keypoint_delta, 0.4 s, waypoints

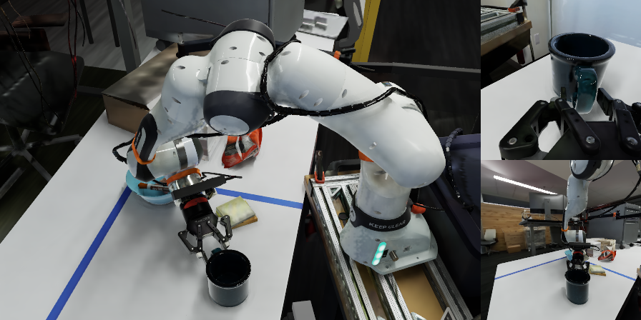R -59 943 701, 41 37 -83, -90 0 -44, 51. Camera 987, 0 66 75, 100 0 0

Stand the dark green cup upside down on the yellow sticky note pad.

R501500500464500483535500518
